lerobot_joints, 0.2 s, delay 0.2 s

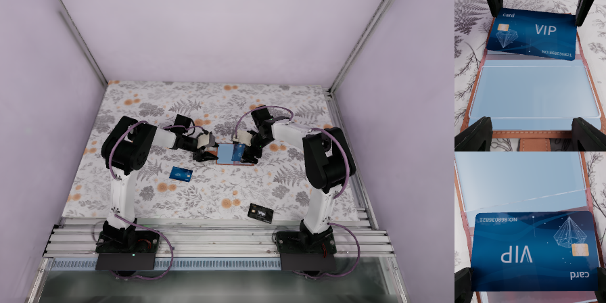R joints 22 112 72 -35 -20 -55, 352 -103 33, 9 39 -92, 98 -20 1, 84. L joints -21 127 66 3 57 53, 361 18 15, -2 -89 -46, -100 2 0, 58. Camera -110 4 850, 49 -4 -87, 0 -100 4
{"right_j1.pos": 22.5, "right_j2.pos": 112.4, "right_j3.pos": 71.5, "right_j4.pos": -35.1, "right_j5.pos": -19.7, "right_j6.pos": -54.7, "right_grip.pos": 91, "left_j1.pos": -21.1, "left_j2.pos": 127.0, "left_j3.pos": 66.1, "left_j4.pos": 3.0, "left_j5.pos": 56.5, "left_j6.pos": 53.3, "left_grip.pos": 62}

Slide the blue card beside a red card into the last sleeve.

{"right_j1.pos": 23.3, "right_j2.pos": 113.2, "right_j3.pos": 71.5, "right_j4.pos": -34.9, "right_j5.pos": -18.8, "right_j6.pos": -54.0, "right_grip.pos": 86, "left_j1.pos": -21.2, "left_j2.pos": 127.1, "left_j3.pos": 66.1, "left_j4.pos": 2.3, "left_j5.pos": 55.9, "left_j6.pos": 53.2, "left_grip.pos": 62}
